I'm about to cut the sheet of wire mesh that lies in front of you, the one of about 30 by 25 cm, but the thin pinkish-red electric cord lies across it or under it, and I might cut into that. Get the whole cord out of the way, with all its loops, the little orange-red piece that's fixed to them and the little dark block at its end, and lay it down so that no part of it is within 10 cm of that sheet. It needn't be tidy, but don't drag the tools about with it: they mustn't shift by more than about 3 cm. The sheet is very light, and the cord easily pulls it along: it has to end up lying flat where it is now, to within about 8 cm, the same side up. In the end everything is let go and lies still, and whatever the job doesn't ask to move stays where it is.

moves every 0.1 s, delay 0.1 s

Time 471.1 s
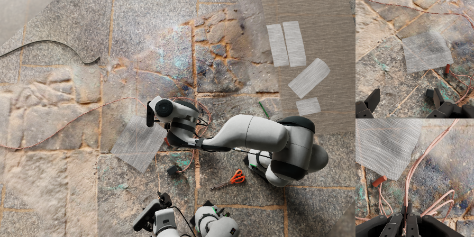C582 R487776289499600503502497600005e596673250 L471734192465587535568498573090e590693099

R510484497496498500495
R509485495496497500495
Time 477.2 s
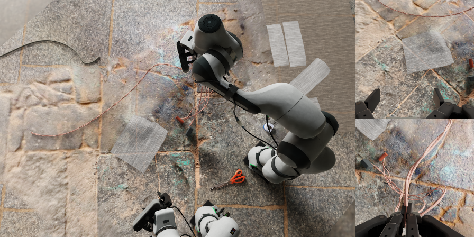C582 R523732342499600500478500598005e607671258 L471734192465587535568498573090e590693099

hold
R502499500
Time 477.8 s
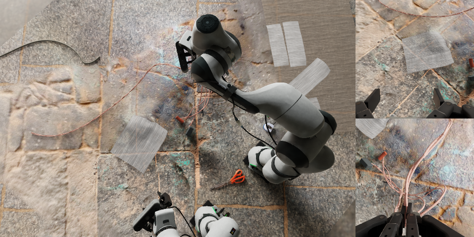C582 R523731343501600501478500598005e606671258 L471734192465587535568498573090e590693099

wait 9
R507506510
R512511522501500501495
R517517534503500502495
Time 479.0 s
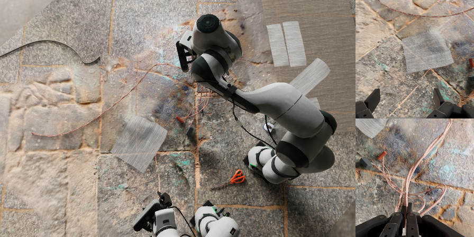C582 R524732344501600501479500598005e607671258 L471734192465587535568498573090e590693099

R518521542504500503495
R517523544504499503495
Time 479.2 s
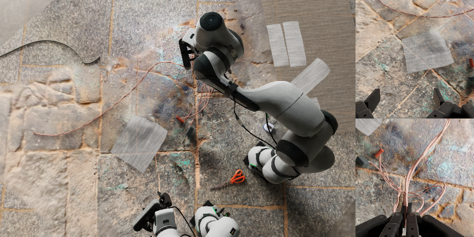C582 R527734349500600502480498598005e607671259 L471734192465587535568498573090e590693099

R516524545503499503495
R514524546503499502495
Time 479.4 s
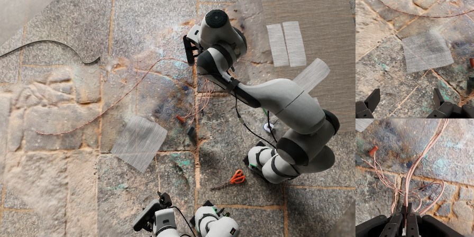C582 R531737355499600504480496598005e608671260 L471734192465587535568498573090e590693099

R512524547503499502495
R512525548504499502495
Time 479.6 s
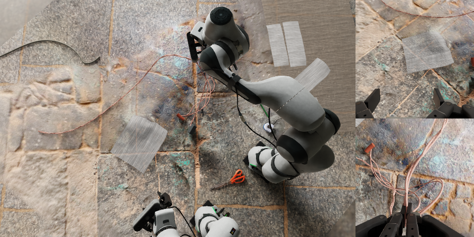C582 R534740360499600505481495598005e608672261 L471734192465587535568498573090e590693099

R512526549504499502495
R512525549504498502495
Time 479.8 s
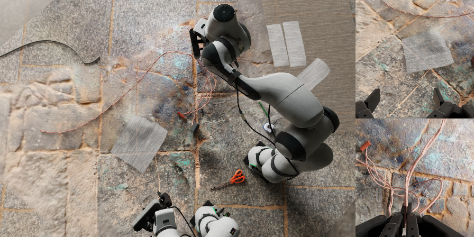C582 R537743367498600507481493598005e608673264 L471734192465587535568498573090e590693099

R513526549504498503495
R512526549504499503495
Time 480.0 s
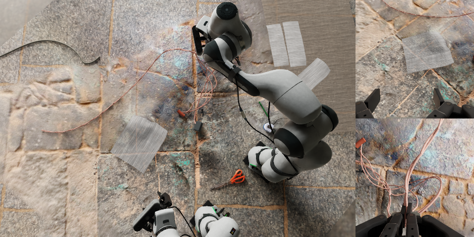C582 R540746372497600509481491598005e608674266 L471734192465587535568498573090e590693099

R512527549504499503495
R511529548504499503495
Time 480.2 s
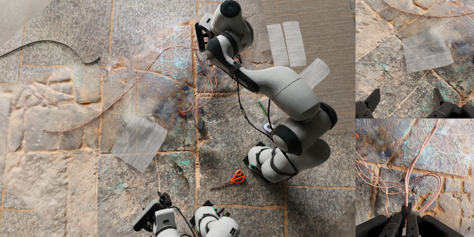C582 R543750378497599511481489598005e608675268 L471734192465587535568498573090e590693099

R510530548504499503495
R510531548503499503495
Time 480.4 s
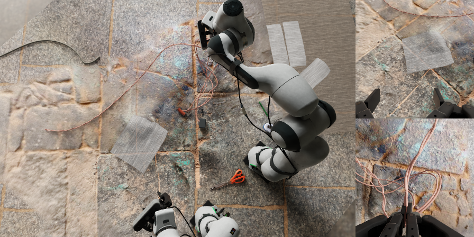C582 R545753384496599513482486597005e607676271 L471734192465587535568498573090e590693099

R509533547503499503495
R508535547503499503495
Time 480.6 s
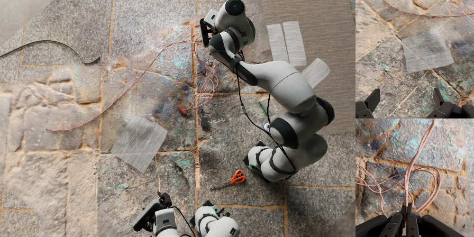C582 R548758389496599514482485597005e607678274 L471734192465587535568498573090e590693099

R506536547504500504495
R505538546503500504495
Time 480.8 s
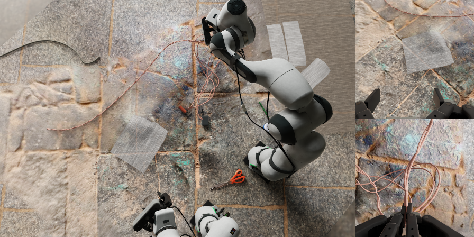C582 R551762394496599516482483597005e607680276 L471734192465587535568498573090e590693099

R505540544502500504495
R504540543501500503495
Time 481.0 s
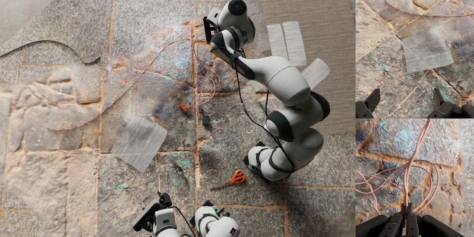C582 R553768399496598518483482597005e606683280 L471734192465587535568498573090e590693099

R503543541501500504495
R501545540501500504495
